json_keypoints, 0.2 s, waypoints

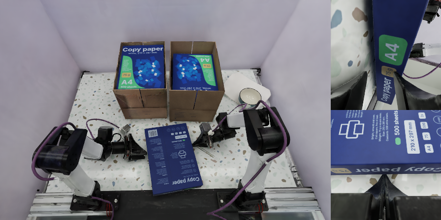R 244 -120 18, -18 95 -26, 98 18 0, 0. L 197 116 28, 17 -92 -35, 12 -34 93, 44. Camera -80 -1 851, 54 1 -84, 0 -100 -2
{"right": {"points": [265.2, -234.2, 48.9, 234.2, -122.1, 17.9, 253.9, -118.5, 17.8]}, "left": {"points": [177.1, 226.8, 70.4, 200.7, 105.5, 57.9, 193.1, 127.0, -1.8]}}

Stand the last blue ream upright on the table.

{"right": {"points": [253.2, -214.7, 48.9, 217.3, -101.2, 30.8, 236.9, -96.9, 30.0]}, "left": {"points": [194.3, 205.8, 89.7, 220.5, 81.9, 92.2, 218.4, 106.6, 14.6]}}
